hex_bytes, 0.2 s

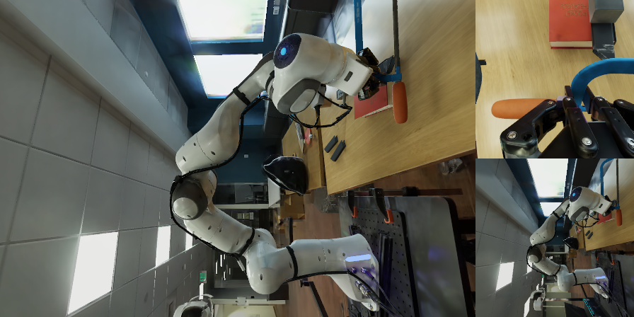R 569 372 -389, 51 85 -14, -26 0 -97, 20. Camera 516, 96 -4 -28, 4 100 0

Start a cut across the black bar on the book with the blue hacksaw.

6C77C07BC8086DD7FEFFF
